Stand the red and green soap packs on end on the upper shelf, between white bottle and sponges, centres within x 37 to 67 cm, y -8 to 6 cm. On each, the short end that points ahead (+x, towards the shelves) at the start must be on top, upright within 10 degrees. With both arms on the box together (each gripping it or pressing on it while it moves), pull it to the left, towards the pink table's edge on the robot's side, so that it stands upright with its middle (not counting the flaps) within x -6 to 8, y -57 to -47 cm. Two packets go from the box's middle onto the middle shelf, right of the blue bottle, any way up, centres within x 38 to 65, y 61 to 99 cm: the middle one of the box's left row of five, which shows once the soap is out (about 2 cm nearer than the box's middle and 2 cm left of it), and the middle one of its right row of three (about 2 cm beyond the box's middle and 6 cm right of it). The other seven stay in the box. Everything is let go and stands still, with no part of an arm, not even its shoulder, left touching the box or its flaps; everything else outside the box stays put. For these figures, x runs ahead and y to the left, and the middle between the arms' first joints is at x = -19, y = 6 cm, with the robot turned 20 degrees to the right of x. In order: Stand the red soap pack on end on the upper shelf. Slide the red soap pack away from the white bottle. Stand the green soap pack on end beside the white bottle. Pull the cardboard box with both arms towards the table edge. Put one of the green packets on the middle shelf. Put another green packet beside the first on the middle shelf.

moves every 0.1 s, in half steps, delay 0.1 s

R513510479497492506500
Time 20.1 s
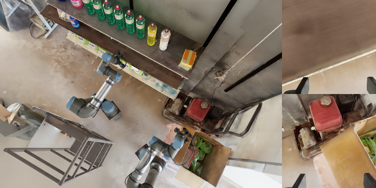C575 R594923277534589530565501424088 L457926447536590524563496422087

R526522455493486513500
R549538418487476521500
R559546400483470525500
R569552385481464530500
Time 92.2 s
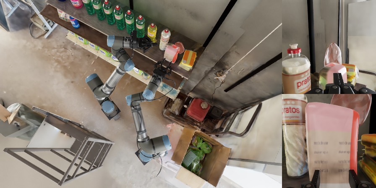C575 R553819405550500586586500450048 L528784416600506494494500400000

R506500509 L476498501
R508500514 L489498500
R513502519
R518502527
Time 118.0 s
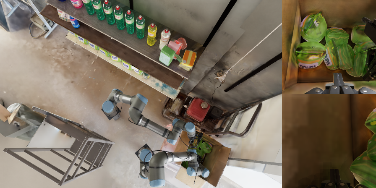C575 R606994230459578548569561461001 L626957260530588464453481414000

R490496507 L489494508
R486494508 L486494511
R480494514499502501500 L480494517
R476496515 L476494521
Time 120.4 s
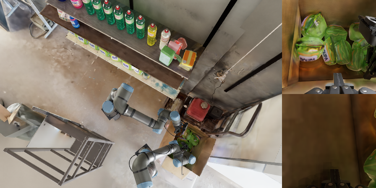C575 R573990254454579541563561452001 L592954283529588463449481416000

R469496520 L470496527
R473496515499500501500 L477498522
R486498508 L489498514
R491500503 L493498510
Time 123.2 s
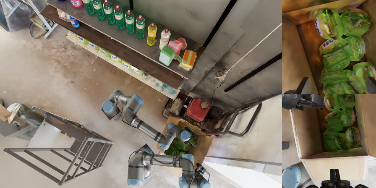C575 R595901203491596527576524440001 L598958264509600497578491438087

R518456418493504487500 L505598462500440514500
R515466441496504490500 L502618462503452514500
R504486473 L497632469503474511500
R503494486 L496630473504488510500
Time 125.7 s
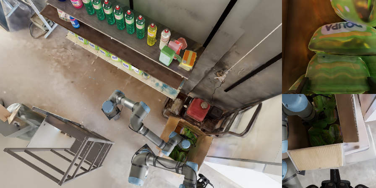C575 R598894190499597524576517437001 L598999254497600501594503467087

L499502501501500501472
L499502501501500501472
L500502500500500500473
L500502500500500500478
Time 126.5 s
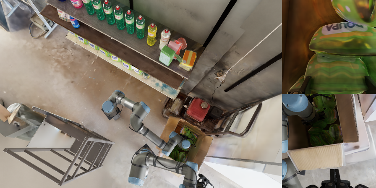C575 R598894190499597524576517437001 L598999254497600502594504467080

L496398501496500493490
L497374500494500491490
L494348503496500493490
L493334504496500493490
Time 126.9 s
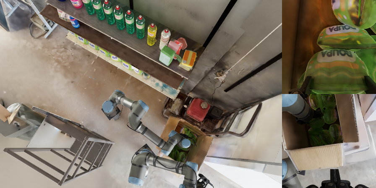C575 R598894190499597524576517437001 L597989255499600500594501467080

L484320510494500491490
L479320515494500491490
L469324522496500493490
L463326525496500493490
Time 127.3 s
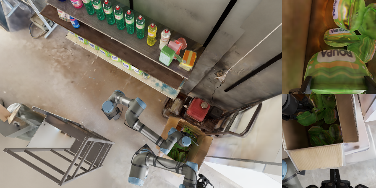C575 R598894190499597524576517437001 L593958257504600497594496467080

L452334542496500493490
L447338552496500493490
L436368586500498494490
L430392611504496496490
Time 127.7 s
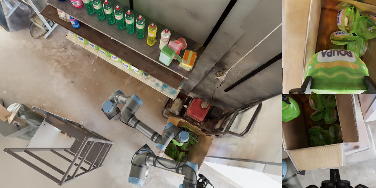C575 R598894190499597524576517437001 L584930266507600496594492467080

L420428638507494499490
L418442642507496499490
L415458648508496500490
L417456646508496500490
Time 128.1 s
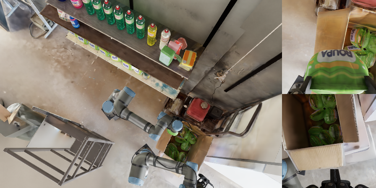C575 R598894190499597524576517437001 L569920291507600501595493469080

L417458649508494500490
L417458649508494500490
L417458649508494500490
L417458646510494502490
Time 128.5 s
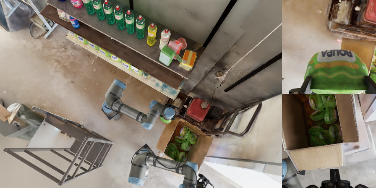C575 R598894190499597524576517437001 L554913318506600507596496472080

L412460645508494500490
L408464643508496500490
L403466641508496500490
L400468638508496500490
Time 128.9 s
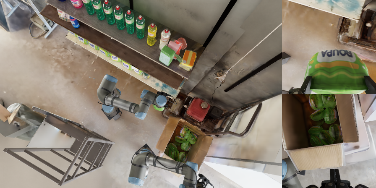C575 R598894190499597524576517437001 L538907343505599513597498475080

L394470635508494500490
L390474633508496500490
L384476628510496499490
L381478625510496499490
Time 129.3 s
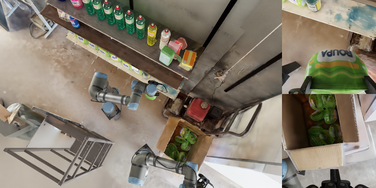C575 R598894190499597524576517437001 L519903367504598518597500478079

L377480620510496499490
L374484618508496500490
L369486612509496497490
L367488611509496497490
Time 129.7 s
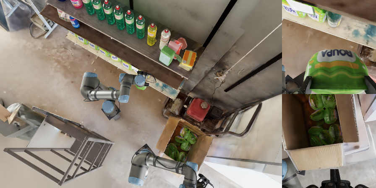C575 R598894190499597524576517437001 L496900388504597524598501480079

L365490608509498497490
L363490606510498499490
L362492605510496499490
L363490606509496497490
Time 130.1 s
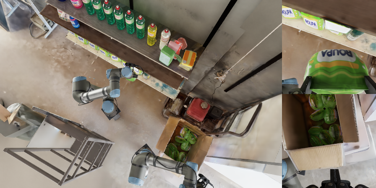C575 R598894190499597524576517437001 L472898408504595530598501482079

L363492606509496497490
L365490605509498497490
L363492603510496499490
L363490603510496499490
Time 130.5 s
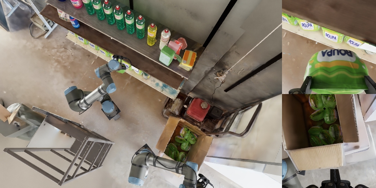C575 R598894190499597524576517437001 L448897427505594535599501484079

L363492603510496499490
L363492603509498497490
L363492603509498497490
L363492603510498499490
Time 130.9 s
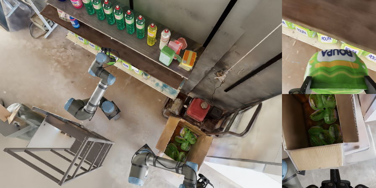C575 R598894190499597524576517437001 L423896446505592540599500486079

L365488605510496499490
L365488605510496499490
L372490612509496497490
L379494619510498499490
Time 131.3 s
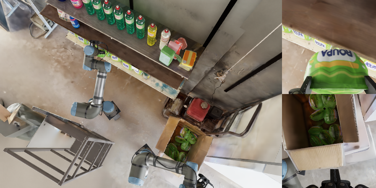C575 R598894190499597524576517437001 L399895465505589545599500488079

L412502639507498499490
L441508654506498500490
L477514654
L490518647
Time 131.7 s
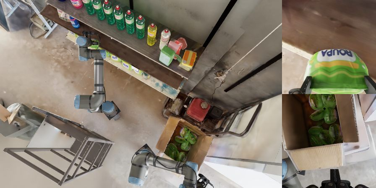C575 R598894190499597524576517437001 L386897492505588548599500489079

L502520613
L502524591
L504524558
L504524547
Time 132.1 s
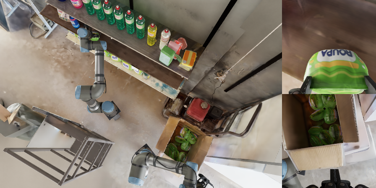C575 R598894190499597524576517437001 L386902510505588548599500489079

L503512523
L501502510
L501496501
L501496501
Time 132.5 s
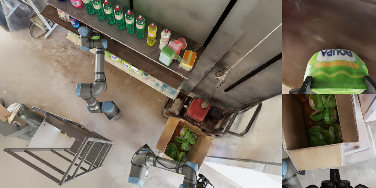C575 R598894190499597524576517437001 L387904513505588548599500489079

L500496500
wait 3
L500498500501500499514
L500498500500500500508
L500498500500500500508
hold
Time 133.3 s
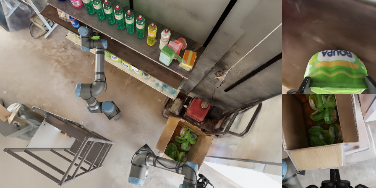C575 R598894190499597524576517437001 L387903513505587548599500490087

L499478487
L497452472
L496436439
L497440417
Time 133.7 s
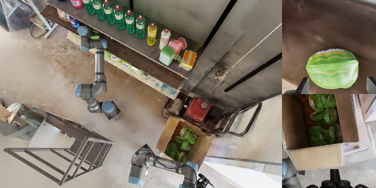C575 R598894190499597524576517437001 L386897508505588548599500489087

L501460378
L506476354
L533490339497498500500
L557494344496494499500
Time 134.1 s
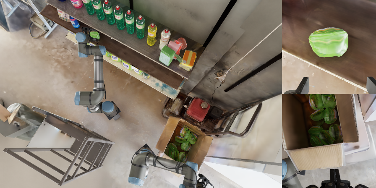C575 R598894190499597524576517437001 L388891484505588548599500490087

L595502362493490499500
L614508377493488499500
L631510391492486500500
L633512392490486498500
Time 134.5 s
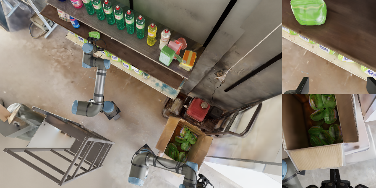C575 R598894190499597524576517437001 L407891460502589545600499497087

L634512394490486498500
L634512394490486498500
L633512392492486500500
L631512394492486500500
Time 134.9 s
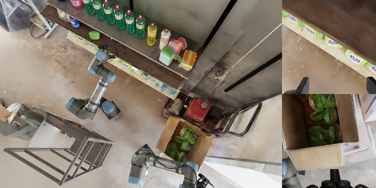C575 R598894190499597524576517437001 L431893441499592539600498506087

L633510392490486498500
L634508394490486498500
L634508394490486498500
L634510394493486499500
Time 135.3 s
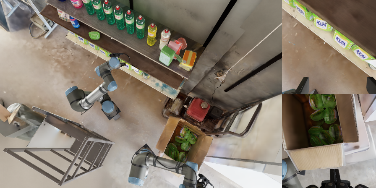C575 R598894190499597524576517437001 L456895421497594533599498515087

L634512394493486499500
L634512394492486500500
L634510394490486498500
L635510392490486498500
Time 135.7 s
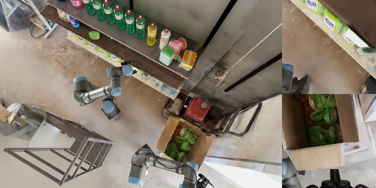C575 R598894190499597524576517437001 L480897402495596528597498524087

L633512389490486498500
L633514389492484500500
L628516385490484498500
L627516384492484497500
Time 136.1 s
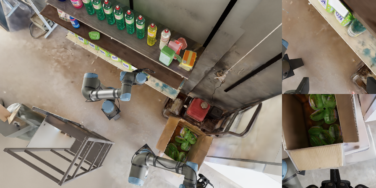C575 R598894190499597524576517437001 L504899382494597522594498533087

L623520380490484496500
L621520378490482496500
L617524374489482494500
L613526372489482494500
